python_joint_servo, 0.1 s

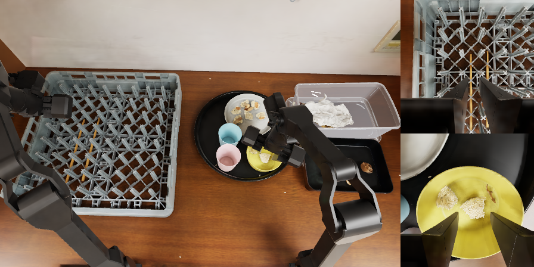R joints 10 111 82 -61 -2 37, 350 -176 50, -1 3 -100, -46 -89 -3, 40. L joints 32 127 132 -76 12 33, 434 477 200, 38 0 -92, -3 -100 -1, 13. Camera 56 40 805, 44 0 -90, 0 -100 -1
right.servo_j([0.171, 1.932, 1.432, -1.069, -0.038, 0.642])
right.gripper.move(0.040)
left.servo_j([0.562, 2.208, 2.310, -1.335, 0.203, 0.568])
left.gripper.move(0.013)

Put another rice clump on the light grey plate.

right.servo_j([0.171, 1.930, 1.428, -1.066, -0.039, 0.641])
right.gripper.move(0.039)
